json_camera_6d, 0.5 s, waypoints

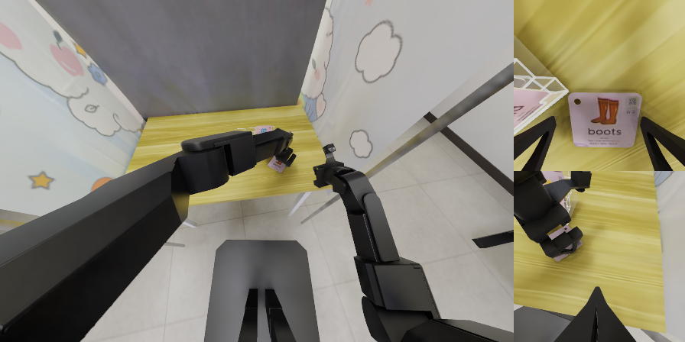R 229 -8 564, -20 -25 95, 96 -26 14, 0. L 102 -52 697, 5 43 90, 83 48 -27, 96. Base. Camera 596, -1 -50 -86
{"right": {"position": [0.229, -0.008, 0.564], "rotation": [-0.212, -0.933, -0.292, 0.956, -0.260, 0.137], "gripper": 0.000}, "left": {"position": [0.102, -0.052, 0.697], "rotation": [0.548, -0.767, 0.335, 0.835, 0.477, -0.274], "gripper": 0.096}, "base": [0.000, 0.000, 0.000]}

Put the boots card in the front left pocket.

{"right": {"position": [0.229, -0.008, 0.564], "rotation": [-0.212, -0.932, -0.293, 0.956, -0.261, 0.137], "gripper": 0.000}, "left": {"position": [0.104, -0.043, 0.699], "rotation": [0.549, -0.763, 0.341, 0.834, 0.475, -0.282], "gripper": 0.098}, "base": [0.000, 0.000, 0.000]}
